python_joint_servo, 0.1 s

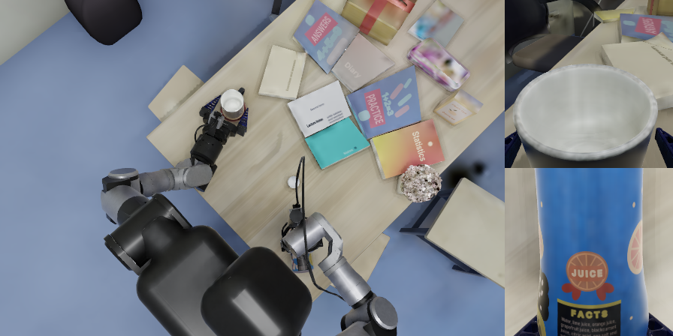R joints -55 -29 75 -102 -53 91 -59, 222 -82 36, -6 -8 -100, 80 -60 0, 63. L joints 4 37 -32 -78 -87 47 -47, 395 418 63, 93 33 -16, 34 -94 1, 102. Camera 154 71 1423, 10 10 -99, 72 -69 0
right.servo_j([-0.964, -0.512, 1.311, -1.782, -0.933, 1.581, -1.024])
right.gripper.move(0.063)
left.servo_j([0.064, 0.641, -0.551, -1.360, -1.514, 0.816, -0.816])
left.gripper.move(0.102)

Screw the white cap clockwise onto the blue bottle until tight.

right.servo_j([-0.935, -0.650, 1.253, -1.998, -0.909, 1.529, -0.986])
right.gripper.move(0.060)
left.servo_j([0.204, 0.669, -0.530, -1.592, -1.381, 0.805, -0.698])
left.gripper.move(0.103)
